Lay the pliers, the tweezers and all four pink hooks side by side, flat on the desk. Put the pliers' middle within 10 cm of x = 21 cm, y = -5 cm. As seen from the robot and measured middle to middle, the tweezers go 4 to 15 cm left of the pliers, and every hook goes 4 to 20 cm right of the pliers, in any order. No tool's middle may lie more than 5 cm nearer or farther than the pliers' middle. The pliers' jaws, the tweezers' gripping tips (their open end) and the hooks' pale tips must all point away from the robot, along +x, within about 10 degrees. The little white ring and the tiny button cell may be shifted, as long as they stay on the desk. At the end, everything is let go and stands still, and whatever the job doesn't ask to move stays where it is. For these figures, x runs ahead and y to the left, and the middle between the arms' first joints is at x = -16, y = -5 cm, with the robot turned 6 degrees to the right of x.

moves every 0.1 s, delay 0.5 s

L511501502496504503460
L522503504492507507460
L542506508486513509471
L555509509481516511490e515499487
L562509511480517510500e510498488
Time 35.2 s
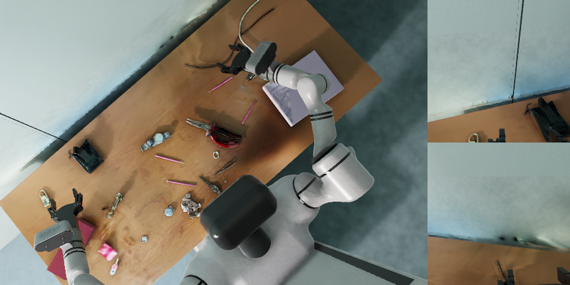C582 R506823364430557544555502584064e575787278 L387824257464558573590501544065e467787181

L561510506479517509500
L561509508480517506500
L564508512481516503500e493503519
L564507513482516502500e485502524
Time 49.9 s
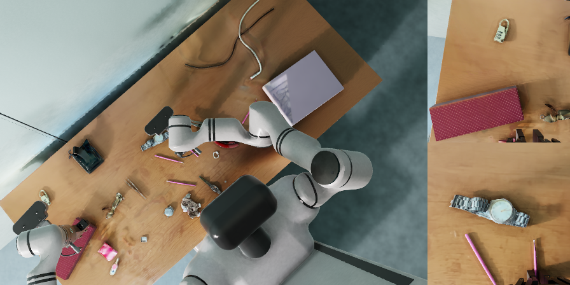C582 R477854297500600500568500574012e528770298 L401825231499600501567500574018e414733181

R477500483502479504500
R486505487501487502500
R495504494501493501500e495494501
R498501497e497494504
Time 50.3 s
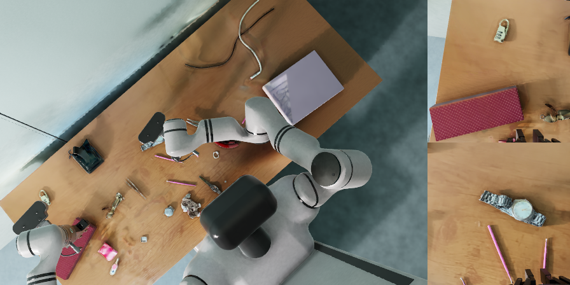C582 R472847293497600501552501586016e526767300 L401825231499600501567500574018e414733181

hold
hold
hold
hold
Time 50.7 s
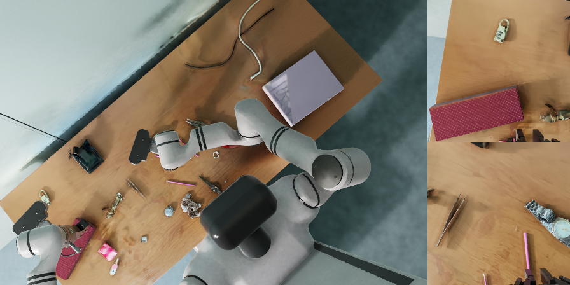C582 R464848287492600502526500597017e521763298 L401825231499600501567500574018e414733181

R492508501
R484516503500501500500
R489515500
R496511497
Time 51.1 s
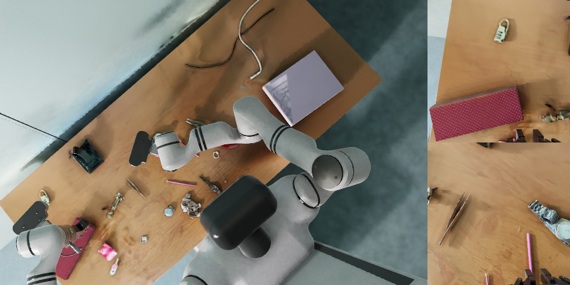C582 R463847287491600503525500597017e520762298 L401825231499600501567500574018e414733181

R500507497e496494501
R501504498e497493504
R500502501499500500496
R501504501
R502504501500500500493
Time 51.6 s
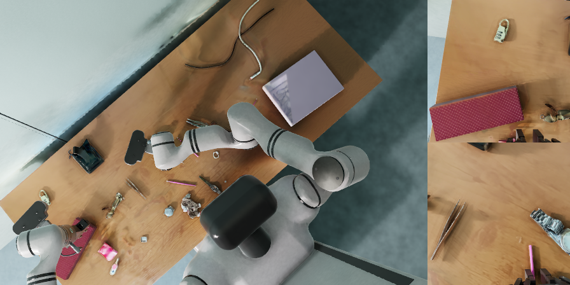C582 R459852288491600503526499596017e517761296 L401825231499600501567500574018e414733181

R502504501501500499495
R503504501501500499489e498495503
R504503502501500499492e499494505
R505497504
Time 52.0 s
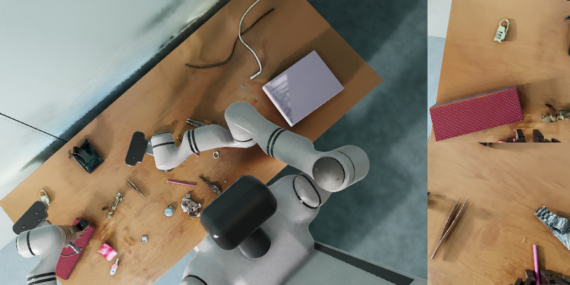C582 R459854287491600502526501597013e516760296 L401825231499600501567500574018e414733181

R505492504
R503483502
R504477503
R502486503
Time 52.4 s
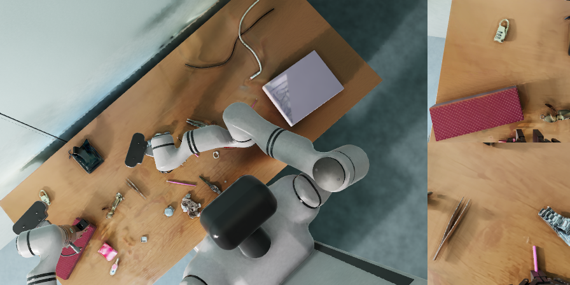C582 R459855286491600502526501597003e516759297 L401825231499600501567500574018e414733181

R501497503e500494506
Re499495504
hold
hold
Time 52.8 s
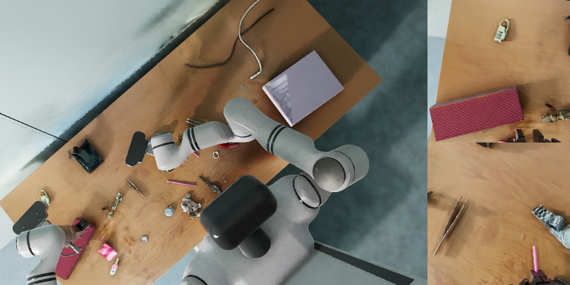C582 R461850287492600503526500597003e516757299 L401825231499600501567500574018e414733181

hold
hold
hold
R502498500500491500498
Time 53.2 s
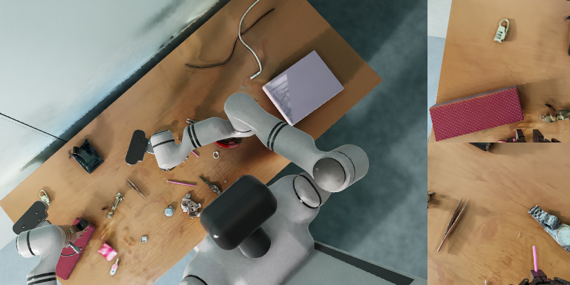C582 R461848288492600502526500597003e517755302 L401825231499600501567500574018e414733181

R502496500500481500498
R504496501500467500498
R505497503501456500498
R506497503501452501498
R505498502501451501498
R506499503501451501498
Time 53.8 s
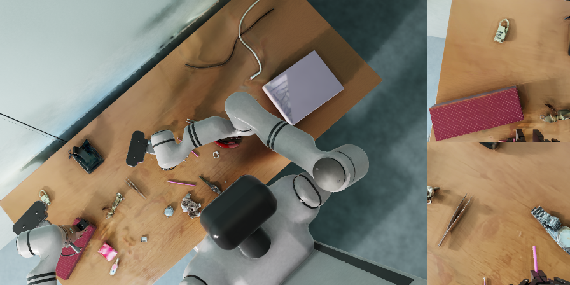C582 R462847288492600502512499599003e517754303 L401825231499600501567500574018e414733181

R506499502500450501498
R506500503500450501498
R506501503500451501498
R507501503500451501498
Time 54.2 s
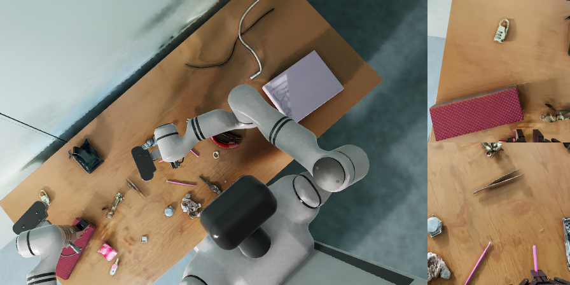C582 R464846289492600498450498587003e519752306 L401825231499600501567500574018e414733181

R506501503500451502498
R507504503499451501498
R508506503499451501498
R508510501499463500498
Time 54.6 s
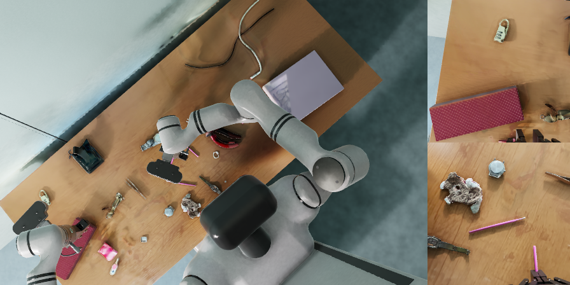C582 R467846289495600492401496516003e520750309 L401825231499600501567500574018e414733181

R508513501499476500498
R505513499500488500498
R502512499
R500508498
